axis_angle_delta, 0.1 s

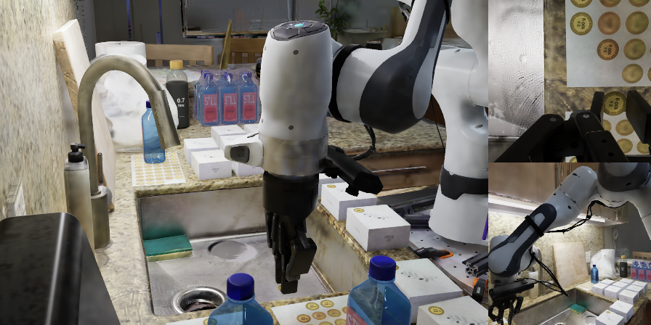R 558 208 69, 1 -1 -100, 15 99 -1, 18. Camera 875 772 459, -39 -87 -32, -91 41 0

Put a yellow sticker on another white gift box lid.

position: -1.0 0.0 1.3; rotation: 0.46 0.88 0.09 1.6; gripper: 0.9
